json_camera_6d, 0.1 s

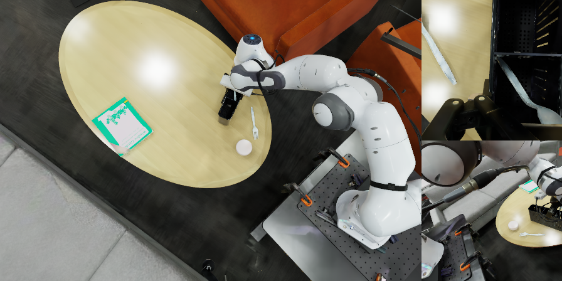R 107 -209 1527, -13 48 87, -91 -41 9, 70. Camera 1536, 0 -22 -97
{"arm": {"position": [0.107, -0.209, 1.527], "rotation": [-0.397, 0.775, -0.492, -0.909, -0.407, 0.092], "gripper": 0.070}}

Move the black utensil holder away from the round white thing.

{"arm": {"position": [0.104, -0.208, 1.532], "rotation": [-0.412, 0.768, -0.490, -0.902, -0.422, 0.097], "gripper": 0.088}}
